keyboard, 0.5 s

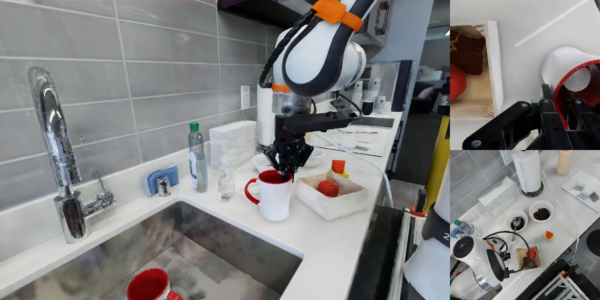R 154 253 514, 1 100 -1, -96 0 -29, 10. Camera 353, -1 31 95, 100 4 0

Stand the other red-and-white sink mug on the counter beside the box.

> f1 z26
